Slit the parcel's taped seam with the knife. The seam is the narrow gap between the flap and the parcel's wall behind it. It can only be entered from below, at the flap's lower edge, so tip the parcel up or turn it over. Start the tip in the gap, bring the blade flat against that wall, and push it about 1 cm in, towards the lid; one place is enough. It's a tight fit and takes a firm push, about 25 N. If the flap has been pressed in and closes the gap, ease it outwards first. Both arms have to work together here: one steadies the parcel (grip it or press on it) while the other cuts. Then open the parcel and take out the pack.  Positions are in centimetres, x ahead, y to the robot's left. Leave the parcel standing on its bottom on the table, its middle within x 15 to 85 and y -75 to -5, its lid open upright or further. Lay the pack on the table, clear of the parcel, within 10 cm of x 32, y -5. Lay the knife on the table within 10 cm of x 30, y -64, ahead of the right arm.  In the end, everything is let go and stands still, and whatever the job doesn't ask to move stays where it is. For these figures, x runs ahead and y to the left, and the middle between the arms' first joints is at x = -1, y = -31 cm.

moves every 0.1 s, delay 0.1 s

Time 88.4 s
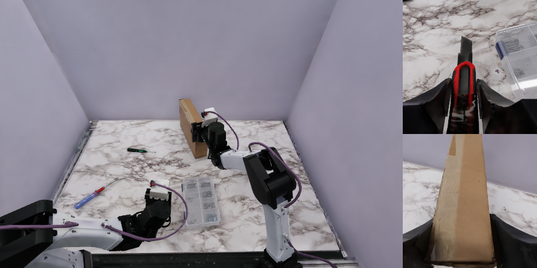C546 R497664424462510592592501539058 L465685348510532594599504488032

L502496500
L501498500
hold
hold
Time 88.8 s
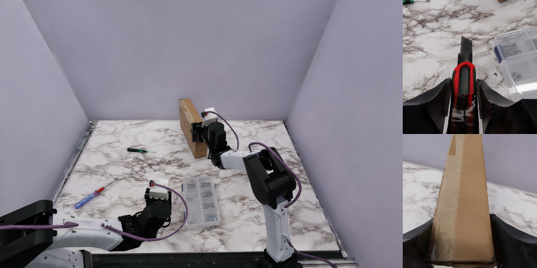C546 R497664424462510592592501539058 L465684348510531595599503489032

R500491500 L501491514495503505490
R500482500 L501483529489505510490
R496475496498496505490 L498474537485508513490
R493469492496493510490 L494470538483510514490
R492468492496492513490 L492483522483512514490
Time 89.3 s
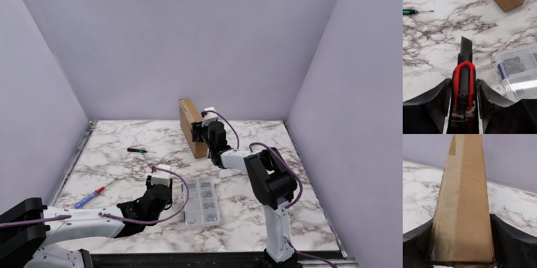C546 R497664423461512591592502539058 L465677358508536593599506489032

R487461488495489518490 L485488514479514516490
R484454486494487522490 L479485512477515515490
R482457483494485523490 L473477510477515512490
R482461482495484524490 L471471505479515508490
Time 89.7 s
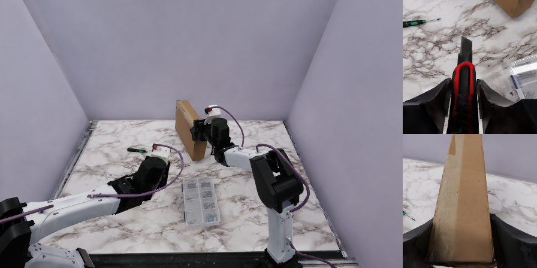C546 R496661420454516587589516544058 L459669366509550586597514482032

R484466485497486521490 L478480495482514506490
R486473484496486520490 L479482487481514504490
R487478481495486520490 L478481484480513502490
R489479481496487518490 L479480485482511501490
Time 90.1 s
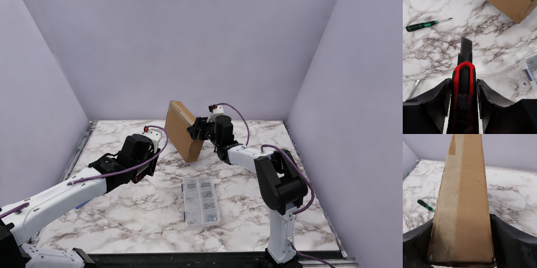C546 R493658416443515581579534550058 L451660369513562577595515472032

R490480479495486518490 L478475480482510497490
R489477479495486518490 L479475473481510494490
R490474481497487517490 L483479472482509494490
R490474479494486517490 L485477466480506490490
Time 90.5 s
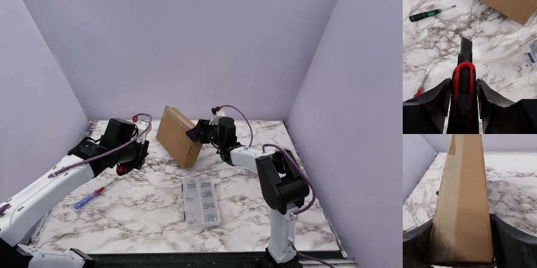C546 R491660411434517573570550552058 L442652367517572568594509468032

R490475476492484517490 L489479460478504487490
R491477472488483517490 L493482456476500484490
R491480469485482516490 L498486456475497482490
R491484467482481514490 L507494457474494481490
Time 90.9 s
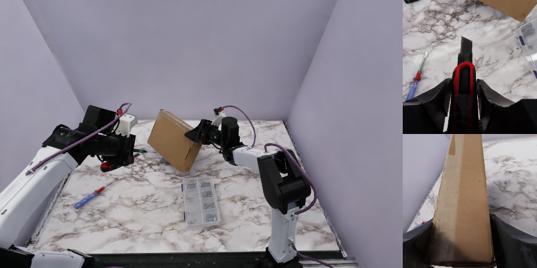C546 R490659407424516563557564552058 L437644360523578558595496468032

R492487465480481512490 L512499461473491481490
R493490464478481511490 L515502467473488482490
R494490465477481509490 L517505471473486483490
R495488465477481508490 L518507476473484484490
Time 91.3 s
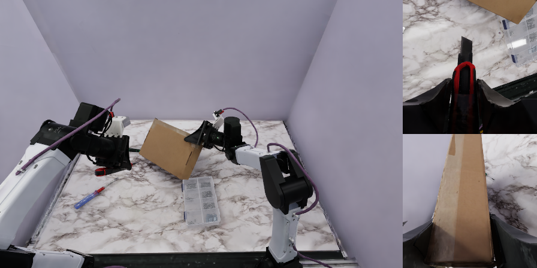C546 R488661399415520549544578544058 L438642351530584545595478479032

R495487465477482507490 L518508477473482485490
R496487465477482506490 L519506479474481485490
R497489464476482504490 L519504479474481486490
R499493463475482503490 L520502480474481486490
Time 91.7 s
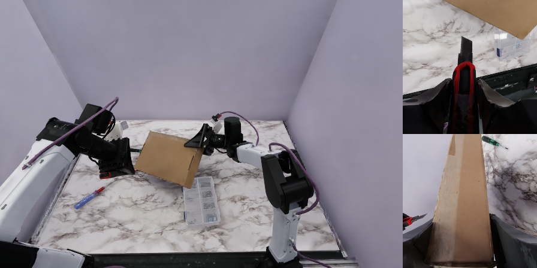C546 R488662391409527532537588531058 L441645347531588535594466500032

R500496462474482502490 L519502480473481487490
R501504460474482500490 L516500484478486489490
R502511459473482499490 L513499486484491492490
R503517457472482498490 L510497489488496493490
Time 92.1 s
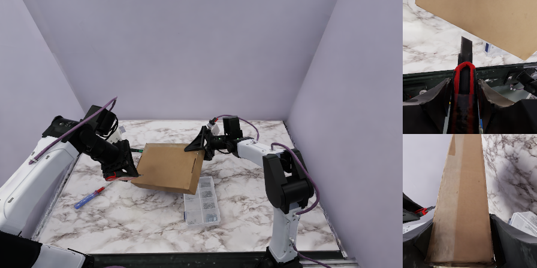C546 R488663382407534513536592514058 L444647344533591525589461523032

R504523456471481498490 L509497490491498494490
R505519451476477497490 L509497491492499495490
R506511447482473497490 L508497491492500495490
R506501443488470499490 L507498492493500496490
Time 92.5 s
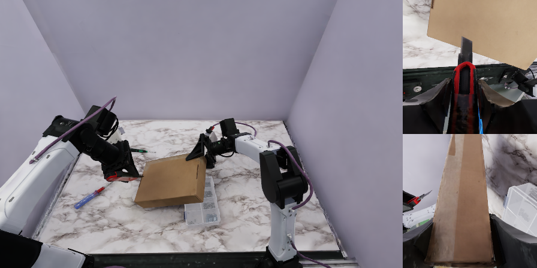C546 R490670375409542496542591503058 L444646344534591524588460526032

R506495439490468502490 L505499494495501497490
R502500446489475504490 L503500495497501498490
R499505457487483505490 L501500498
R498508470487491506490 L504509502497502499490
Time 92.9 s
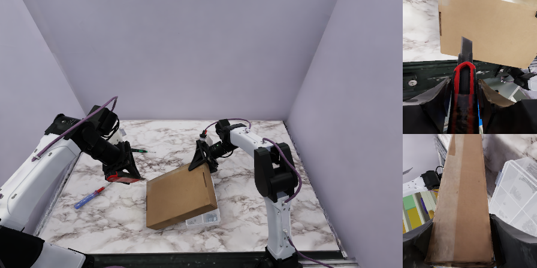C546 R493672364416548474545588515058 L446646342537591518586459528032

R497510479488495506490 L507519506495503498490
R496511483489496506490 L509526509494503498490
R496513484489497505490 L510528509494504498490
R496512486490497504490 L509527508496504499490
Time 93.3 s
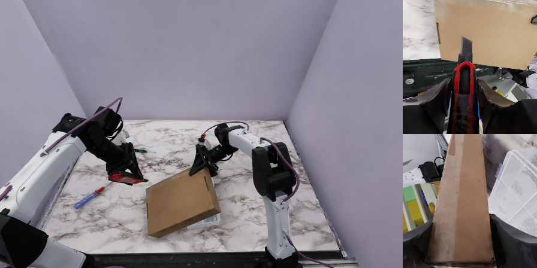C546 R493674362416545470543589514058 L448650343539591512586459530032

R496510487491498503490 L506519506498504499490
R496510488491498503490 L505517505499503499490
R497510488491498503490 L504515505499503499490
R497510488491498502490 L503517504499503499490
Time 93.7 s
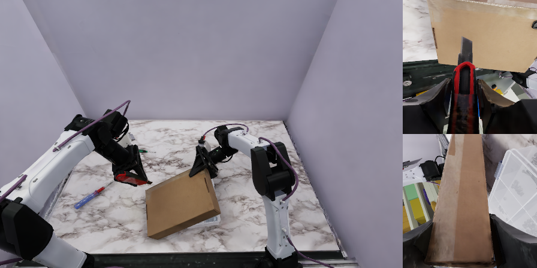C546 R493675361415544470542590513058 L450653345541591508586459530032

R497511488491498502490 L503518504498504499490
R497511488492498502490 L503518503498504500490
R497512488492498502490 L503517503499504500490
R497512489492498502490 L502516502499503500490
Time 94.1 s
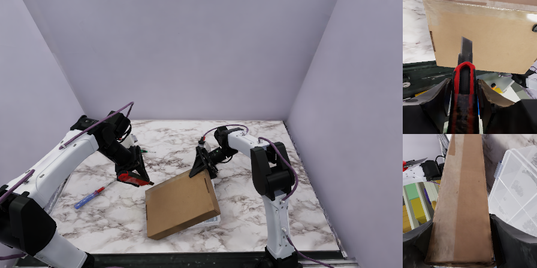C546 R493675361415543469541590513058 L451656346542591505586459531032

R497511489492498501490 L501513501500503500490
R497510490492498501490 L500511500
R497510489492498501490 L500510500
R497510489492498501490 L499509500
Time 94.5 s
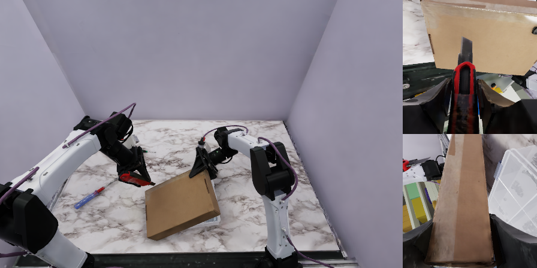C546 R493676361415542469541591512058 L452657346542590505586458531032

R498510489492498501490 L499509499
R498508490493498501490 L499509499
R498505492495498500490 L499508499
R499502493496499499490 L499505500
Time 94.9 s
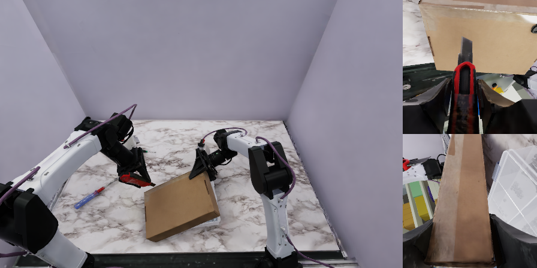C546 R493678360414540467538592511058 L452659346542591504586459530032

R499501493496499498490 L500502501
R500501494496500498490
R501500496497500498490
R502500498497501498490
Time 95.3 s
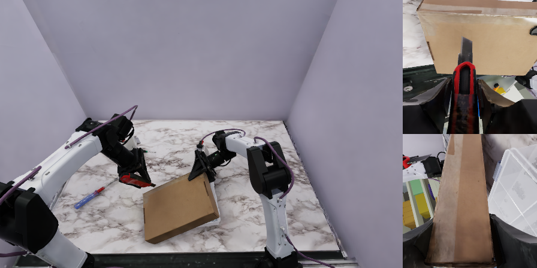C546 R492678359415539466538592510058 L452660346542591504586458528032

R502499499
hold
hold
hold
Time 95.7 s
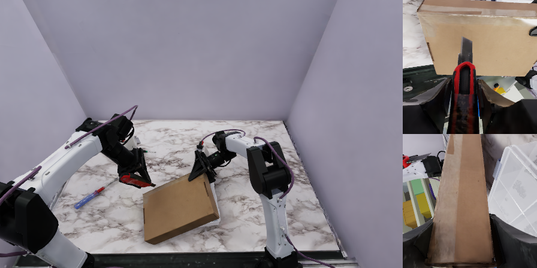C546 R492678359415539465538592509058 L452660346542591504586458528032

hold
hold
hold
hold
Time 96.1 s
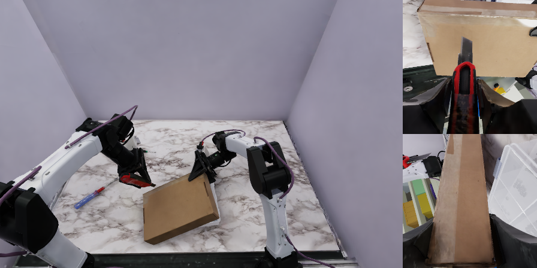C546 R492678358415539465539592508058 L452660346542591504586458528032

hold
hold
L501505503500502500490
L503509505500503500490
L504512507501504501490
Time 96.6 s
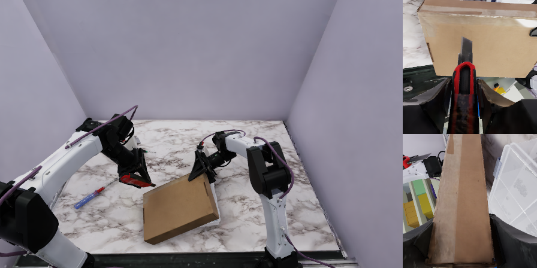C546 R492678358415539465539592507058 L452660346542591504587459528032

L503509506502504500490
L503507506502504500490
L502506506503503500490
L502508507502503500490
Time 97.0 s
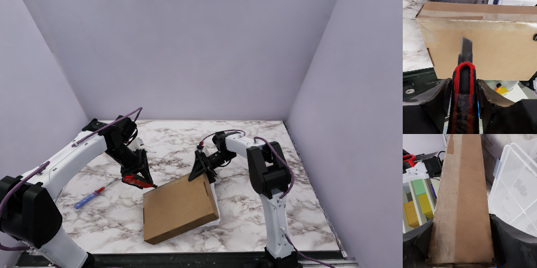C546 R492678358415539465539592507058 L453663348542591501588459526032

L502508508503504500490
L502509508503504500490
L502506506502503500490
L501504504502503500490
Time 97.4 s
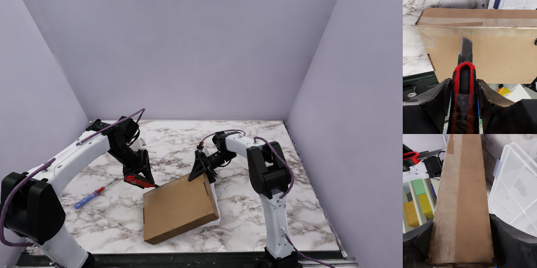C546 R492678358415539465539592507058 L453666349542591501588459523032

L500502503
L500500502
L500500502
L500500502
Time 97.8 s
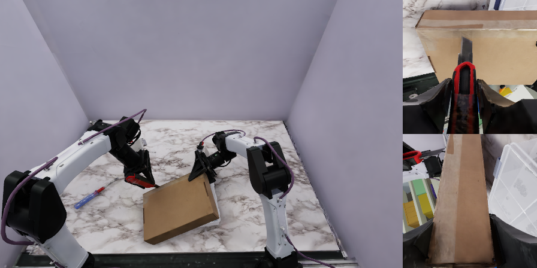C546 R492678358415539465539592507058 L453666349542591501589459522032

L500500502
hold
hold
hold
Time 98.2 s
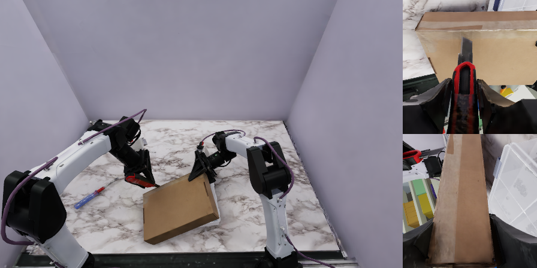C546 R492678358415539465539592507058 L453666350542591501589459521032

hold
L501501501
L503502502
L504503503
L505503504
L503504503
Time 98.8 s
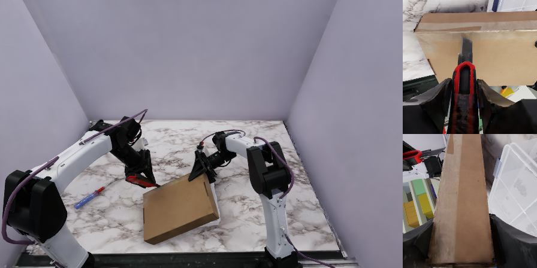C546 R492678358415539465539592507058 L454667350542591501589459520032

L502504503
L502504502
L502505501
L501505500
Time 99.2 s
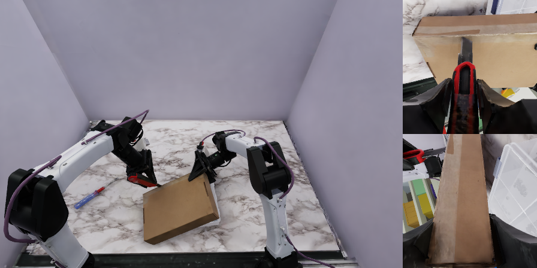C546 R492678358415539465539592507058 L455668351542591502589458519032

L501503500
L500503501
L500503501
L500503501
L500503501
L500503501
L500503500
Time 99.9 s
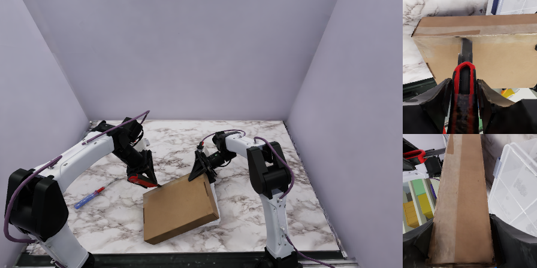C546 R492678358415539465539592507058 L455668351542591502589458520032

L500503500
L500503500
L500502500
L500502501
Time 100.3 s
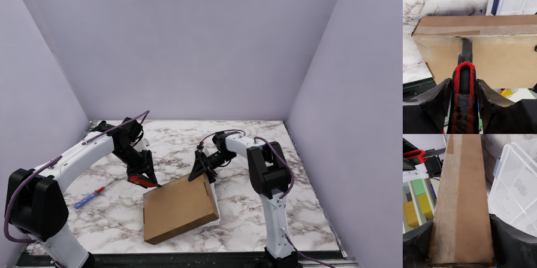C546 R492678358415539465539592507058 L455668351542591502589459521032

L500502501
L498505502
L497507503500500501490
L494508504
L491509505
L488510506
L487511506
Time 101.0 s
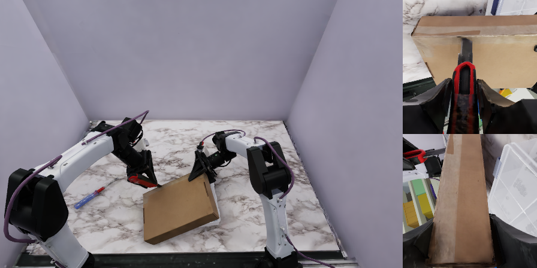C546 R492678358415539465539592507058 L455668351543590501588458522032

L488511505500502503490
L487511505501502503490
L485512505501502504490
L485512505501502504490
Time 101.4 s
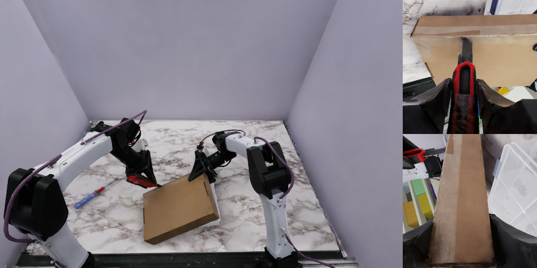C546 R492678358415539465539592507058 L455668351546589501587455522032

L483513505501502505490
L481514505501501506490
L481514505501501507490
L482514505501501508490
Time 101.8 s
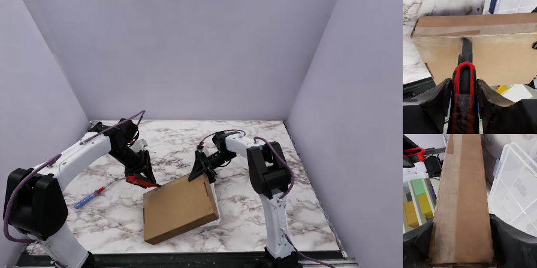C546 R492678358415539465539592507058 L454669351548588500585453522032

L482514505501501508490
L483514505501501508490
L483513505501501508490
L483513504501501509490
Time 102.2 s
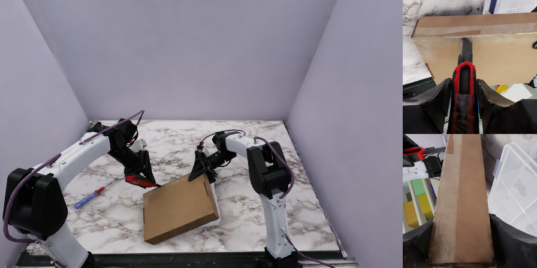C546 R492678358415539465539592507058 L454669351549587500585452521032

L484513504501501509490
L485513504501500509490
L485513504501500509490
L485512504501500509490
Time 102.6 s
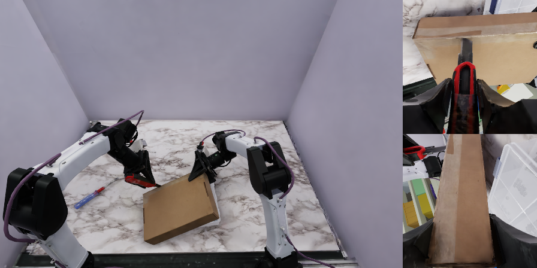C546 R492678358415539465539592507058 L453669351549587500585452521032

L485512504501500509490
L485512504501500509490
L485512504501500509490
L485512504501500509490
L485512504501500509490
L485512504501500509490
L485512504501500509490
L486512506501500509490
L488511509501500509490
L489510511501500509490
L490509513501500509490
L492509514501500508490
L493508515502500508490
L494508515503500508490
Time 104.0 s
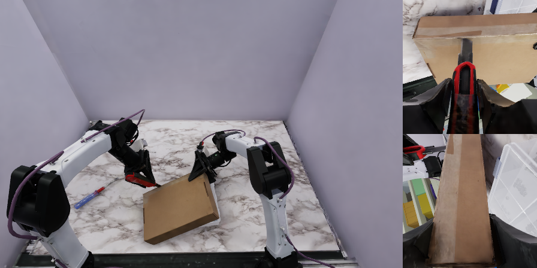C546 R492678358415539465539592507058 L453669352548588497586454522032

L494508515504500508490
L494508515505500507490
L493508515505499507490
L492508515506499507490
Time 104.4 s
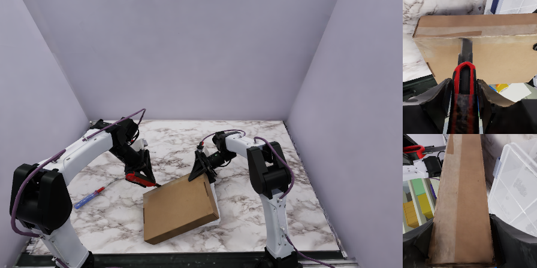C546 R492678358415539465539592507058 L453669352548588496586454523032

L493508515506499507490
L492508515506499507490
L492508515506499507490
L492508515505499507490
L493508515506499507490
L493508515506500507490
L493508515506500507490
L492508515506499507490
L492508515506499507490
L492508515506499507490
L494507517506499507490
L495506518506499507490
L495505519506499507490
L496505520506499507490
L496504520506499507490
L496504520507499507490
L496504519508499506490
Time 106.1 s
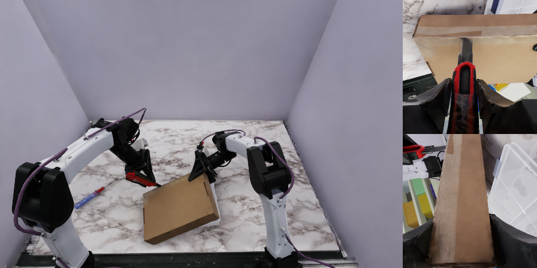C546 R492678358415539465539592507058 L453669352547588495586455524032

L496504519508499506490
L496504519508499506490
L496504519508499506490
L496504519508499506490
L496504519508499506490
L496504519508499506490
L496504519508499506490
L496504519508499506490
L496504519508499506490
L496504519508499506490
L496504519508499506490
L496504519508499506490
L498504524513499506490
L500503529517499507490
L500503534519499507490
L499503540522498507490
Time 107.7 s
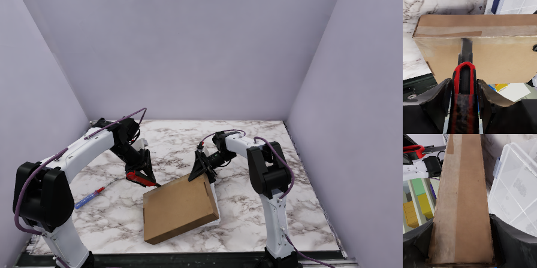C546 R492678358415539465539592507058 L454669352546589495587456524032

L498503540521498506490
L498503540520498505490
L498503534518499505490
L499504530516499505490
L499504527514500504490
L499504524513500504490
L499504521512500504490
L500504518510500504490
L500504515509501504490
L500504513508501504490
L500504514508501504490
L500504514508501504490
L500504514508501504490
L500504514508501504490
L500504514508501504490
L500504514508501504490
L500504514508501504490
L500504514508501504490
L500504514508501504490
L500504514508501504490
L500504514508501504490
L500504514508501504490
L500504514508501504490
R500500500500500500514 L500504514508501504490
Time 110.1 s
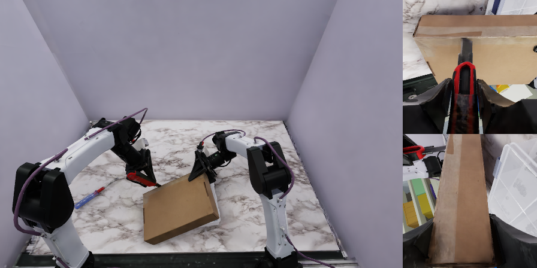C546 R492678358415539465539592508058 L454669352545589495587457523032

R499499500 L500504514508501504490
L500504514508501504490
R498494499499500503492 L501499508505501501490
R498493499498500504491 L502493501503501499490
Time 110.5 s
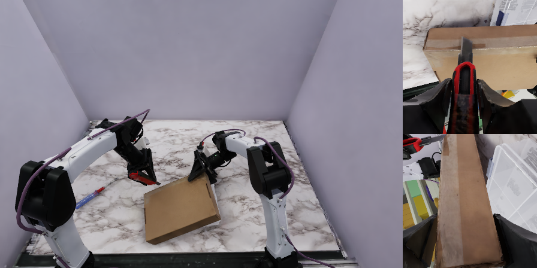C546 R493680359417543466543590509070 L453672356541591501589460521032

R498493499498500504493 L502491497
R498493499498500504500 L502491495
R497493499498500504500 L502491496
R497493499498500504500 L502491496
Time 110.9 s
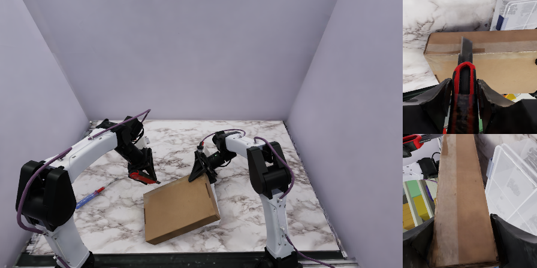C546 R493680359416543466542590509063 L453672357540592502590461520032

R498494499498500503500 L502492496
R499496499 L502492496
R499498499 L502492497
L501494498
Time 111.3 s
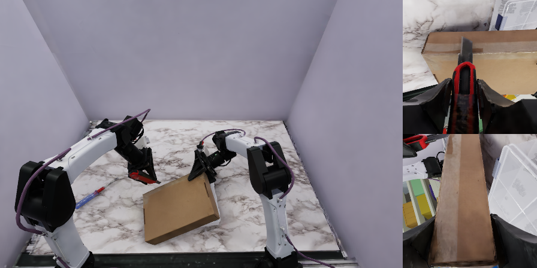C546 R492678359415540465540591508063 L453671356540591502590460519032

L501497499
hold
hold
hold
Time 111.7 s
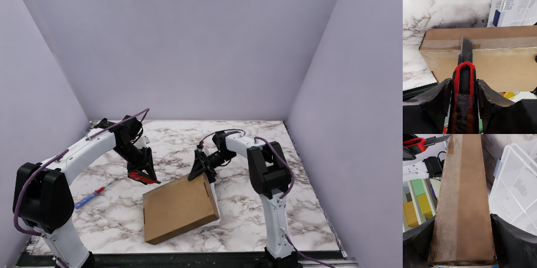C546 R492678359415540465540592508063 L454670356542591502589459519032

L500500502
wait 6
L497495497500498500490
L495488493501496500490
L493489485501496500490
L491490477501496500490
L492499475499497500490
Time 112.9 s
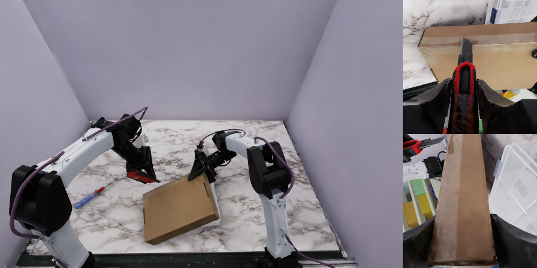C546 R492678359415540465540592508063 L453667354543590505589457518032

L493509477497497501490
L497515486496497501490
L500517492496497501490
L502515498498497501490
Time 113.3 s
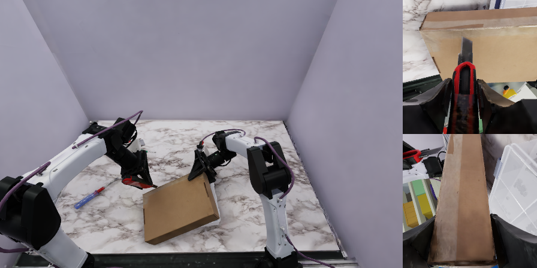C546 R492678359415540465540592508063 L452666348542590504589458519032

L503515501
L502515500
L502516499498498502490
L501513500
